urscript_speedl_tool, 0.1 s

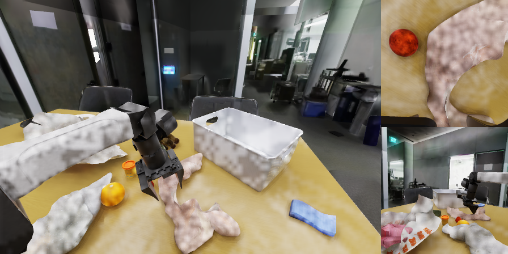R -64 377 330, 17 97 18, 90 -23 38, 72. Camera 454, 0 45 90, 100 0 0

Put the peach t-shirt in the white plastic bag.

speedl(in_tool([0.000, -0.010, 0.116, 0.26, -0.16, 0.02]), a=5)
rq_move(0)
